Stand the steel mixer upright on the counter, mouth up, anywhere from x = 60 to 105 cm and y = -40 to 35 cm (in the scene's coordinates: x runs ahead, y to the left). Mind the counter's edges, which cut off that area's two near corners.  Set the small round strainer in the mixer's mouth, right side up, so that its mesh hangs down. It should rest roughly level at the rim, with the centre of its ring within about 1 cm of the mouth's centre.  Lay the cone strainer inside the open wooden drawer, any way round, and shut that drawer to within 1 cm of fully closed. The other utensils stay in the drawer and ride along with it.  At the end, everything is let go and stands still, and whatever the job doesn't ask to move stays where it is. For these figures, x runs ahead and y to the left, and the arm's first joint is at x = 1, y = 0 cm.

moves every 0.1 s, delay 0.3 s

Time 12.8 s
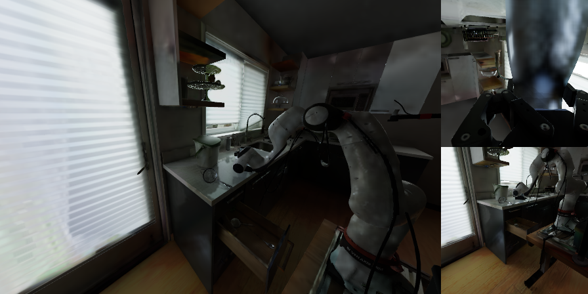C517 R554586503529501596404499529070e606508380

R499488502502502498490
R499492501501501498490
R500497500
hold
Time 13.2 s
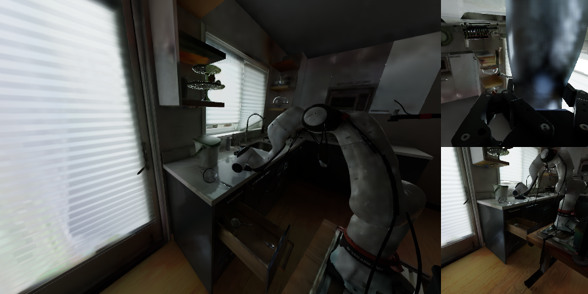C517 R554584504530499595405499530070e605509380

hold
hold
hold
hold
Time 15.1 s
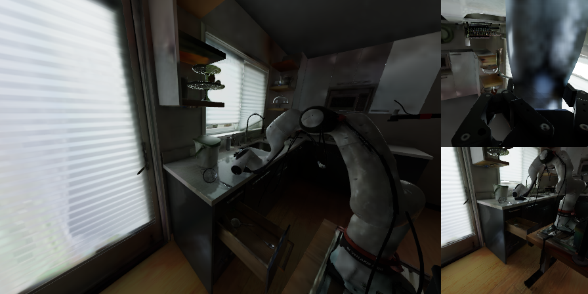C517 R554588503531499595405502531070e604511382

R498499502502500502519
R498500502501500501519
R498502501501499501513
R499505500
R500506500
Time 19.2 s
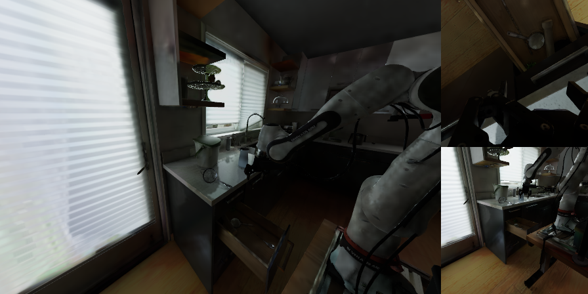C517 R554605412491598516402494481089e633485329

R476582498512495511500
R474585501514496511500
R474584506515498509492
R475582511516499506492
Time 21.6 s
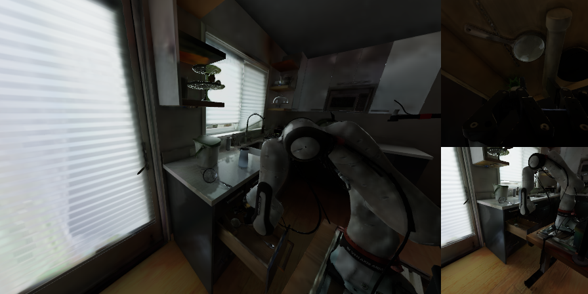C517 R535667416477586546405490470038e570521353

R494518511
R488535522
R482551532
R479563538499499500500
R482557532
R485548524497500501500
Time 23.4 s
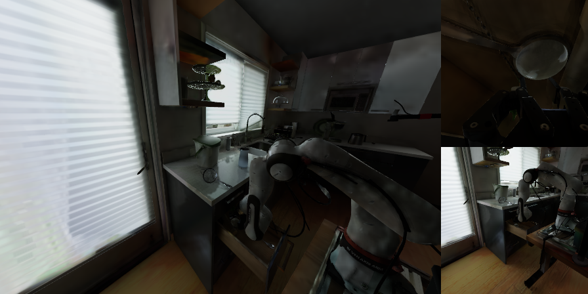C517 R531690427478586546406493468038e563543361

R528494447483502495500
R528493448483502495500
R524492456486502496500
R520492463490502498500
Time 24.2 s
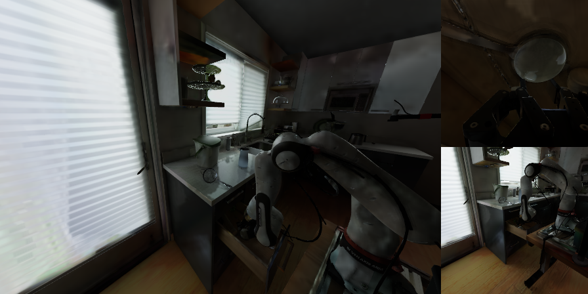C517 R543691407485594532406497467038e566535361

R501463490494494498506
R503461489493485496506
R508465486492472492514
R512469485492463489508
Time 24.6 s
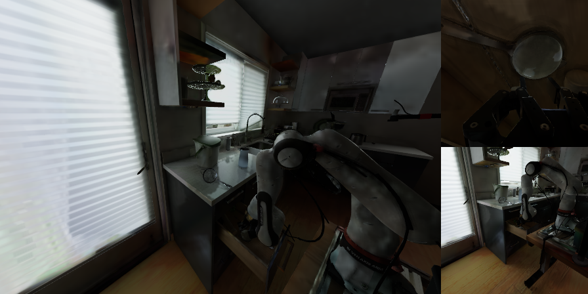C517 R543688405485594531406496467038e567531360

R515473485492458488516
R516474485493455488508
R515475484493454488516
R514475482493453488508
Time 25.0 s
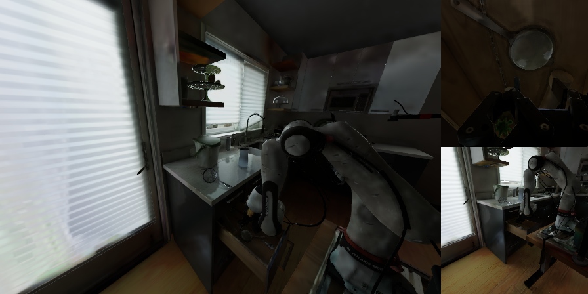C517 R542681402484596522418500442054e574522362

R512474482494452488517
R512474485494452488509
R511474488495452488516
R511474490496452488508
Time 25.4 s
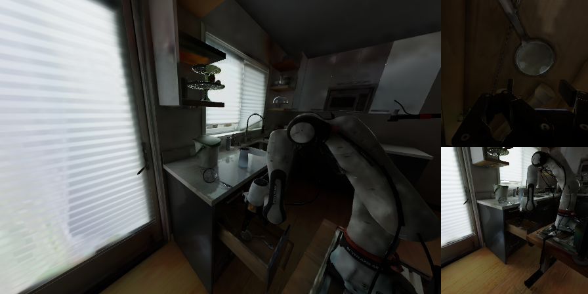C517 R545677399488599510454503411071e584514368

R509479495498466491507
R508484499499480494500
R507489501500490497500
R507492501500495497500
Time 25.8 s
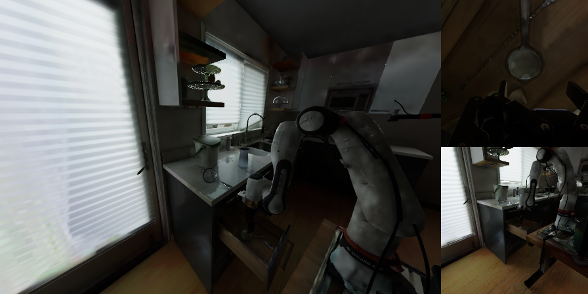C517 R546672394496600501500501400089e594509372

R507493502500497498500
R507493503
R506493504
R504494503
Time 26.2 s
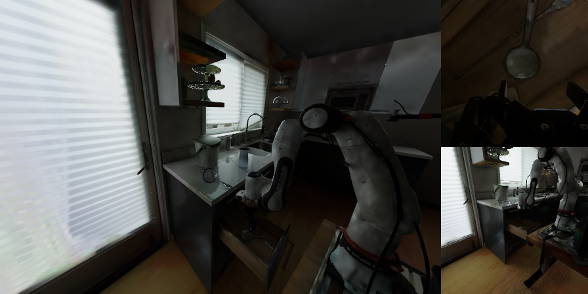C517 R546670393499600499512500401088e597507373

R503496501
R501498498
R501500497
R501501497
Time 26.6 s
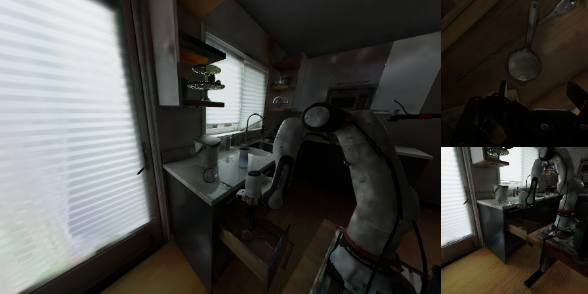C517 R548669395500600500513500401088e599506373

R501501498
hold
hold
hold
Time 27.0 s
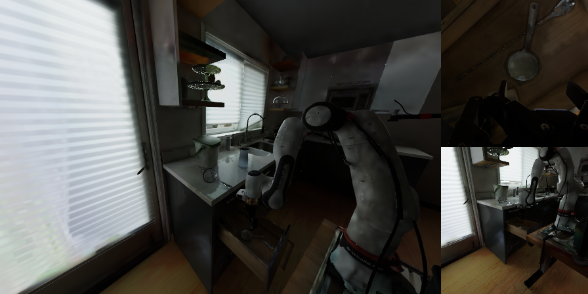C517 R548668394500600500514500401088e599506373

hold
R499514505501507504500
R499528509501513508500
R499533509500514509500
R497545505499511507500
R494552502499507504500
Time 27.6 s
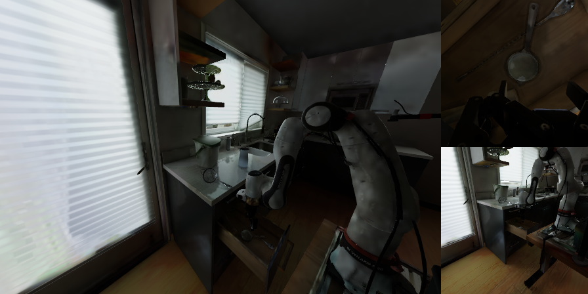C517 R548669395499600500511500401088e599507373

R490557503500505503500
R489546503501503502500
R489545504501502502500
R490543505
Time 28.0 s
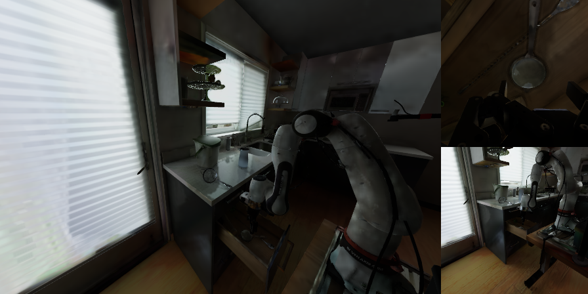C517 R550678396493600500501500400088e594513377

R491539506
R492535506
R493529505
R494523505
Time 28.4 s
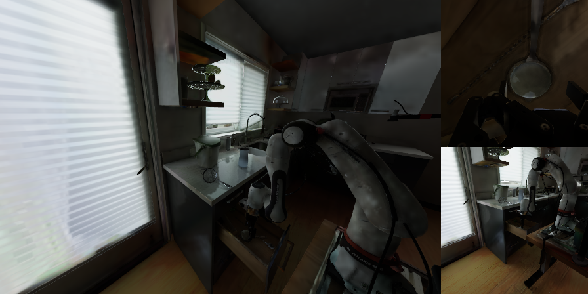C517 R548688396492600500501500400088e586523380

R495517505
R495513504
R496511504
R496510504
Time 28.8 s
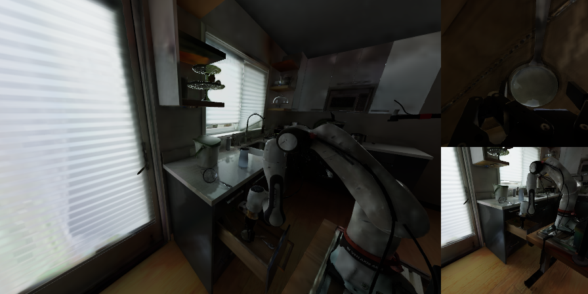C517 R547694396492600499501500400088e583528381

R497509503
R497509503
R498508502501502500460
R498506501500502500460
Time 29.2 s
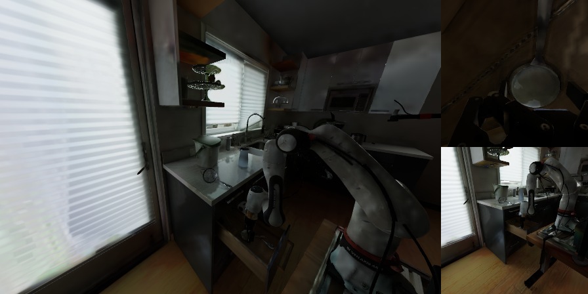C517 R547695396492600500501500400088e583529381

R499503501500501500460
R500501501500501500460
R500497501500500500460
R500493501500500500460
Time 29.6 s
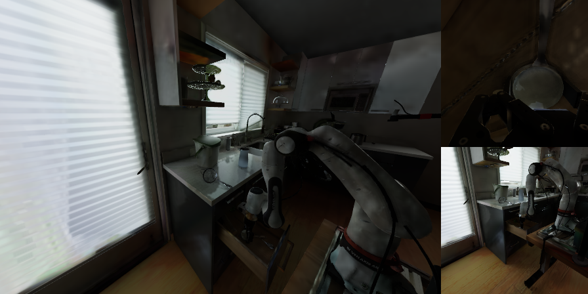C517 R546696397491600501499501400079e581531381

R500486500
R501479500
R501467500
R502457498
R505443496
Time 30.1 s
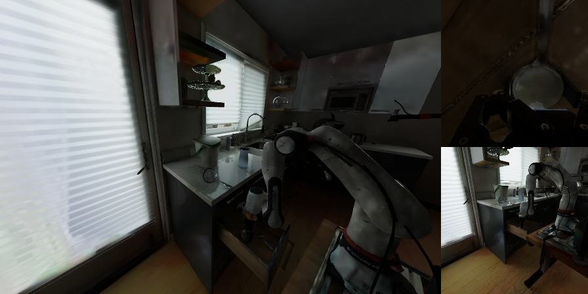C517 R546696397491600501499501400078e581530380

R508432495
R514421498
R519413502499499497490
R522432502500498497490
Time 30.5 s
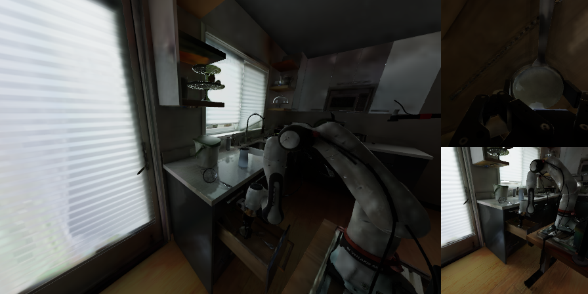C517 R543688398489599502498501400078e585524379

R532436511500498497490
R540439517500498496490
R545437525500499496490
R551434533501499496490
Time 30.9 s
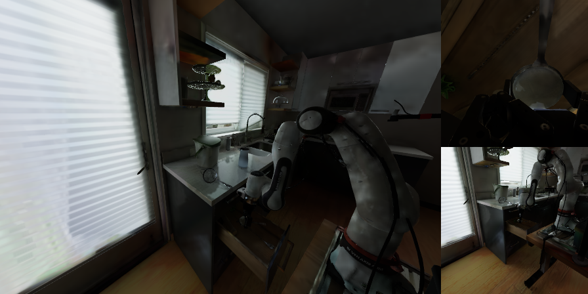C517 R543668400488599501495500400078e600509377

R544450523501498496490
R546451522501498496490
R546451521501498496490
R548444527501498496490
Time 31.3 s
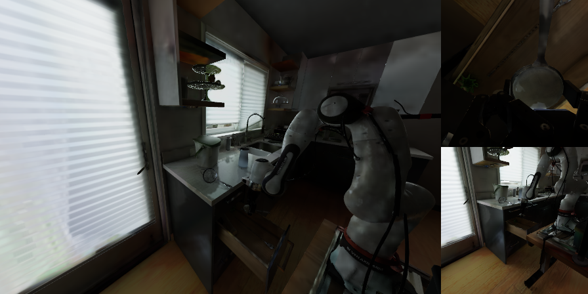C517 R550652409488599500491499400078e615499371

R553440533502498495490
R554438534502498494490
R552437534501498494490
R547439535501498495490
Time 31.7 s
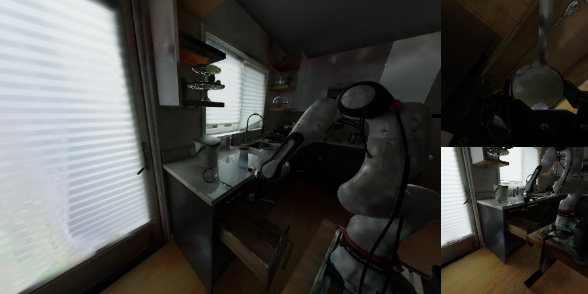C517 R559639418486599500488499401078e622492361

R545443538500499496490
R539454538499499497490
R534464536498499497490
R528473533498499498490
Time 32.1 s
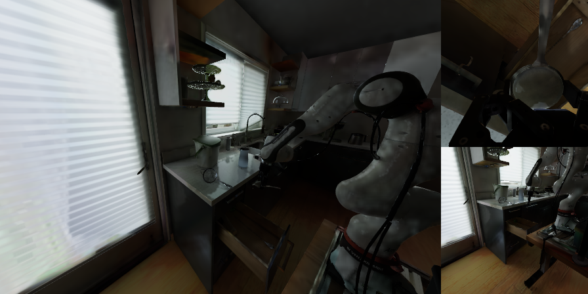C517 R572622431489599503486501401078e622487346

R526479534498498498490
R523484537497498498490
R522488539497498498490
R520492543497498498490
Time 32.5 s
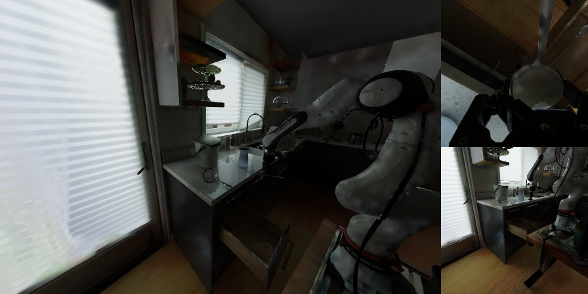C517 R580610443489599505482503402078e623487344

R518496545497499498490
R517498547496500498490
R513499534496500498490
R512500535496501498490
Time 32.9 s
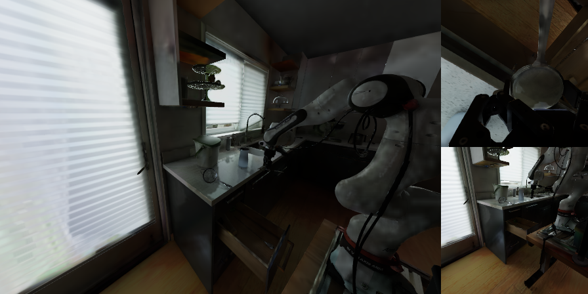C517 R585606455490599505482503402078e626488351

R512499537497501498490
R512499543498501498490
R511498535498501498490
R510500537497501498490
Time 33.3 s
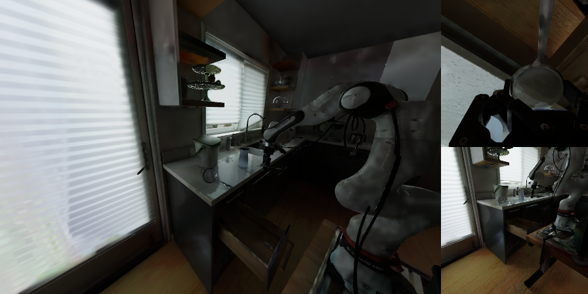C517 R587607467490599504481502402078e631491362

R510500539497501498490
R511499544497501497490
R510498536498500497490
R509499538498500498490
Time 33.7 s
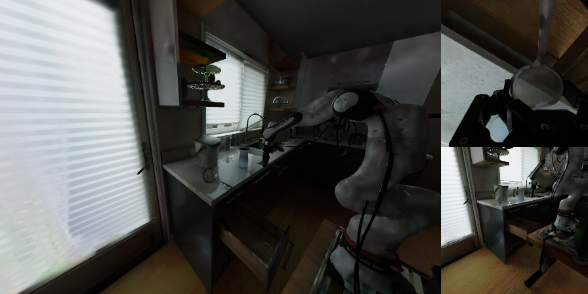C517 R590607478489599504479502402078e634496371

R509500540498501498490
R510499541498501497490
R509499535498501497490
R502504526498500497490
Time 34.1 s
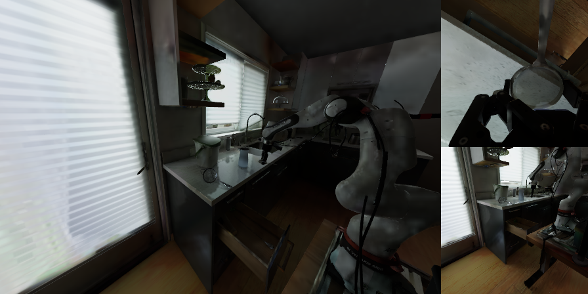C517 R591608490489599504477502403078e635502380

R497507517498500497490
R494508511498500497490
R495507508498499497490
R498504507499499497490
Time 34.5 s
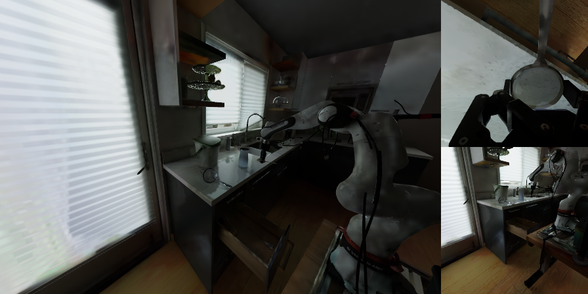C517 R592609499489599504476501403078e635508388

R501502506499499497490
R503500505499500497490
R504500505499500496490
R503500504499500496490
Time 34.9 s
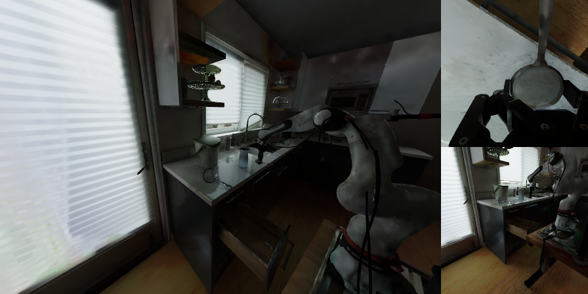C517 R587613502488599503476500403078e634512392

R504499503499500496490
R505497502499499497490
R507495501499499497490
R509494501499499497490
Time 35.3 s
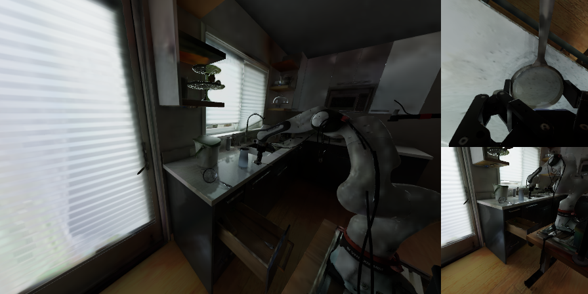C517 R586615503489599503475501403078e633514393

R510494500499499497490
R509494499499499496490
R508494499499499497490
R505496499
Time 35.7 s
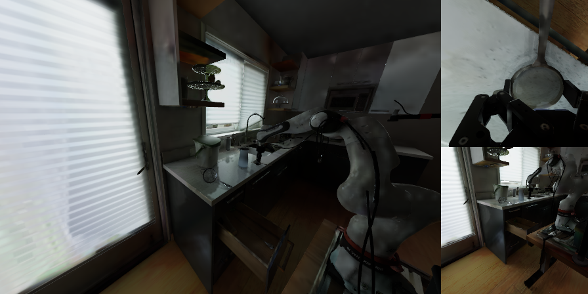C517 R585616503489599503475500403078e633515394

R503497499
R501499499
hold
hold
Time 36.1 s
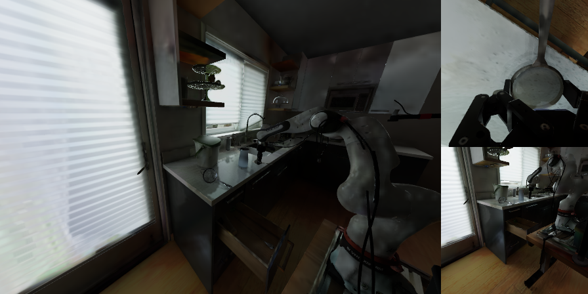C517 R587615504491600502476500403078e633515394

hold
R500506499
R500512499
R500515499
R500517499
R499514500
R499511502
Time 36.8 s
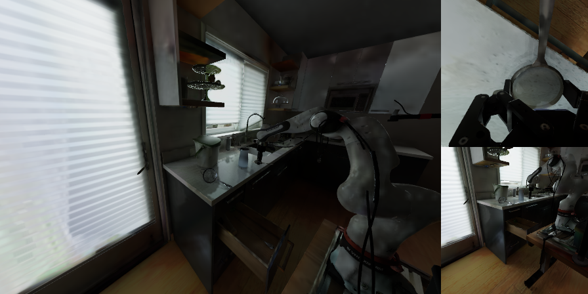C517 R588615503492600502476500403078e633515394

R498508503
R498506503
R498504504
R498504504503501501490
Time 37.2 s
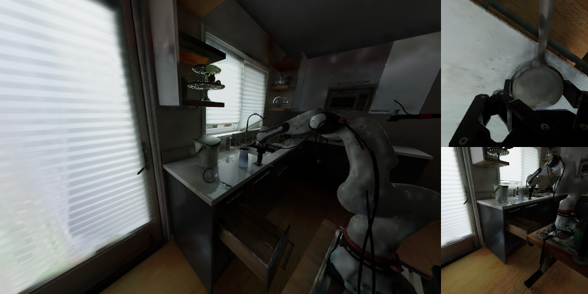C517 R588618502492600500477498403078e633516395

R498504504503501501514
R498504504503501501510
R499504502502500501510
R499503500501500500506
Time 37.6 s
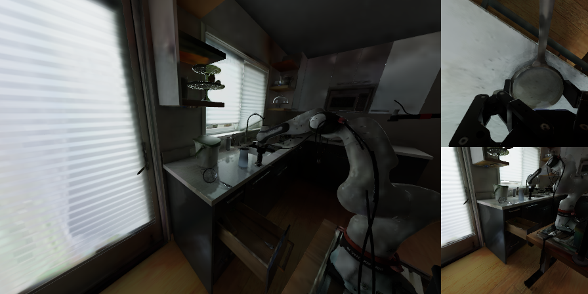C517 R588619503492600500477499403078e633517395

hold
hold
hold
hold
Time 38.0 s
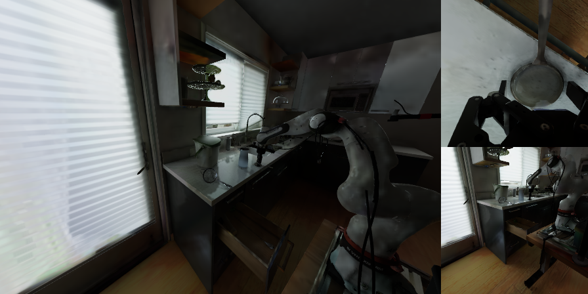C517 R587620503492600502476500403088e633517395

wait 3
R501495500500500501500
R501491500
R502483499501500503500
R503477499501500504500
R505471497501500507500
R507467494501500510500
R515472490503499518500
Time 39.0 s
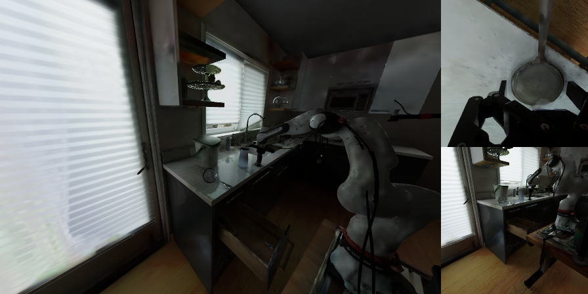C517 R587618504492600503476501403088e633516394

R523477487504498523500
R534484483506497529500
R542489480508497533500
R544491479510497536500
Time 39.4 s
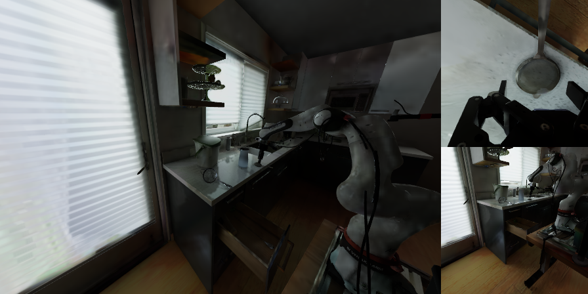C517 R590610505482598507473502404088e637512391

R544490479511498536500
R542488481512498536500
R538486484513498537500
R521487492511497527500
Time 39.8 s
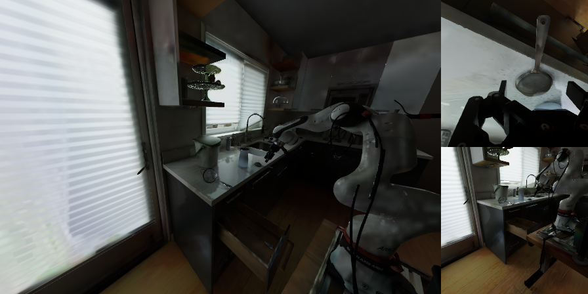C517 R603608501452587512473499404088e652507384

R505487497508497519500
R491485502506496511500
R483482503505496508500
R485481504504496506500
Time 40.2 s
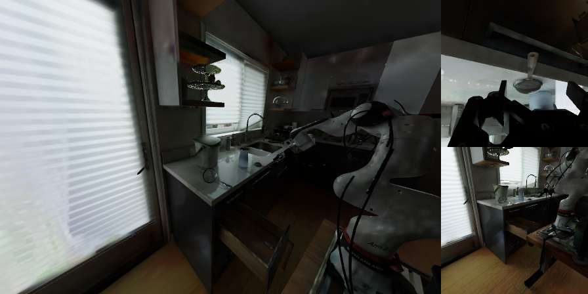C517 R618609496430569520471499404088e667508378

R490482504504497505500
R496486503503497504500
R501490502502498503500
R503494501
